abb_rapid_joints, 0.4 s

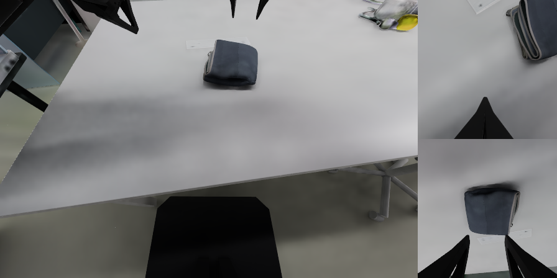R joints -123 12 106 -89 25 78 -45, 579 -48 201, 22 -4 -98, 17 99 -1, 46. L joints 80 -48 -60 110 76 32 -88, 589 200 168, 44 -21 -87, -43 -90 0, 0. Torso joints 180. Base. Camera 218 27 306, 49 0 -87, 1 -100 0
T_ROB_R: MoveAbsJ [-123.4,12.0,106.3,-89.0,25.2,78.2,-44.9], vmax, fine, tool0;
T_ROB_R: g_MoveTo 45.7;
T_ROB_L: MoveAbsJ [79.7,-47.6,-60.4,110.1,75.5,32.2,-88.4], vmax, fine, tool0;
T_ROB_L: g_MoveTo 0.0;
Set_torso [180.0];
Set_base [0.0,0.0,0.0];

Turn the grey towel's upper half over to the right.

T_ROB_R: g_MoveTo 45.3;
Set_base [19.2,6.1,-0.4];
